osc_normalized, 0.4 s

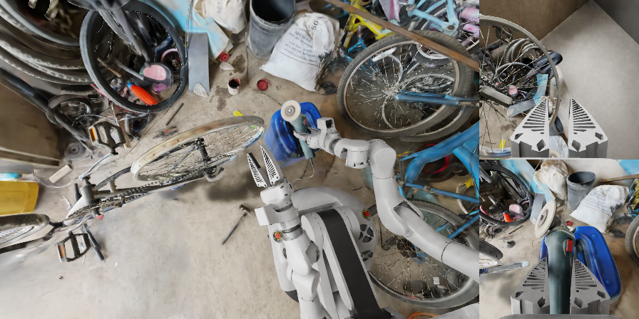R 632 16 520, 56 14 -81, 8 -99 -12, 61. L 512 305 834, 99 17 4, 7 -62 78, 53. Camera 398 392 1416, 18 -5 -98, -23 -97 0

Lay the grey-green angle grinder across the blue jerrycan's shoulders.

[0.003, 0.002, 0.001, 0.000, 0.000, 0.000, 0.66, 0.000, 0.000, 0.000, 0.000, 0.000, 0.000, 0.09]
